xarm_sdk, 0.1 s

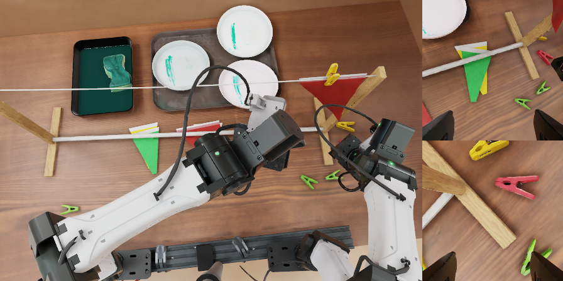R 247 -366 112, 43 -14 -89, -68 -70 -22, 52. L 247 -141 257, 46 -45 -77, -37 -88 29, 59. Camera 50 -6 853, 32 -2 -95, -5 -100 0
right.set_servo_cartesian([247.0, -366.2, 111.6, -166.0, -23.6, -50.2])
right.set_gripper_position(470)
left.set_servo_cartesian([247.4, -140.8, 257.2, 159.0, -34.6, -10.2])
left.set_gripper_position(532)

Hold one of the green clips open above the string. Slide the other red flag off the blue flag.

right.set_servo_cartesian([235.7, -379.2, 100.5, -167.9, -12.0, -62.2])
right.set_gripper_position(478)
left.set_servo_cartesian([247.1, -120.5, 192.7, 165.5, -26.9, 2.1])
left.set_gripper_position(535)
